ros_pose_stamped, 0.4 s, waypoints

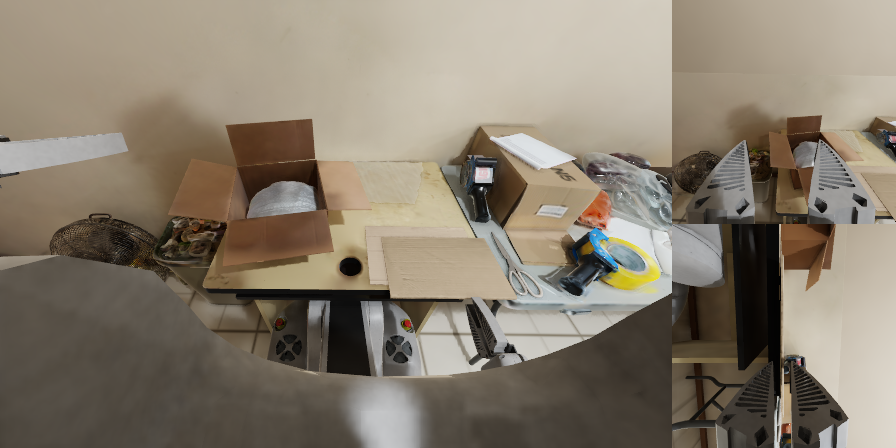R 28 -297 5, 100 0 -2, 2 0 100, 27. L 15 338 416, 94 1 -35, 2 -100 2, 119. Base. Head 0 45. Camera -240 24 550, 70 1 -71, 1 -100 0
right_pose: {position: {x: 0.0284, y: -0.2967, z: 0.0052}, orientation: {x: 0.504, y: 0.504, z: 0.494, w: 0.498}}
right_gripper: {position: 0.0267}
left_pose: {position: {x: 0.0149, y: 0.3375, z: 0.4163}, orientation: {x: 0.821, y: 0.013, z: 0.571, w: 0.000}}
left_gripper: {position: 0.1191}
base: {forward: 0.0000, left: 0.0000, turn_left: 0.000}
head: {pan: 0.000, tilt: 0.790}

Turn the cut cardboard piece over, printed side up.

right_pose: {position: {x: 0.0479, y: -0.2965, z: 0.0060}, orientation: {x: 0.504, y: 0.504, z: 0.494, w: 0.498}}
right_gripper: {position: 0.0184}
left_pose: {position: {x: 0.0147, y: 0.3375, z: 0.4163}, orientation: {x: 0.821, y: 0.013, z: 0.571, w: 0.000}}
base: {forward: -0.0001, left: 0.0000, turn_left: -0.001}
